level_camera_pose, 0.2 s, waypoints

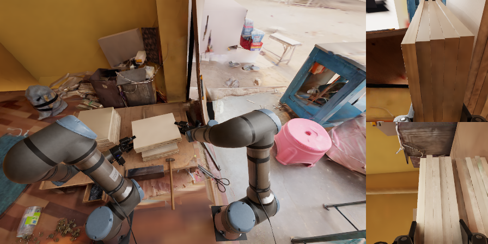R -49 851 687, -92 0 40, 0 100 0, 53. L -327 852 559, 74 0 67, 0 100 0, 53. Camera 962, 0 76 65, 100 -1 0
R488713422408500540500600500053 L418713390574500567500600500053

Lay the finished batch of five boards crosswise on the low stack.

R488714421408500540500600500012 L419714389575500567500600500013
